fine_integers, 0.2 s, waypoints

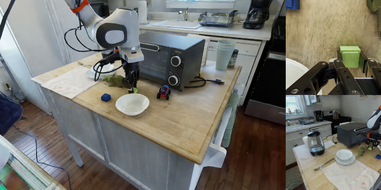R 543 -165 17, 0 0 -100, 99 14 0, 32. Camera 22 -557 413, 70 45 -55, 52 -85 -4
54323,-16463,1714,-20572,-23700,-2,3171

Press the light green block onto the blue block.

54313,-16474,1714,-20583,-23699,12,1
